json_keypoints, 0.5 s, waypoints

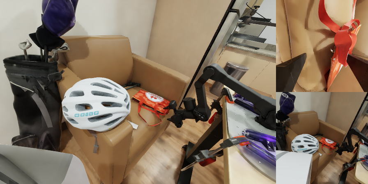R 385 -3 -207, 79 5 -61, 61 4 79, 86. Camera 249 591 343, 47 -66 -58, -74 -65 14
{"arm": {"points": [290.0, -8.8, -133.5, 352.5, -5.5, -248.8, 417.1, -1.1, -164.9]}}

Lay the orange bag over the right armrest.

{"arm": {"points": [302.2, -8.9, -133.5, 371.0, -5.7, -245.2, 430.9, -1.5, -157.8]}}
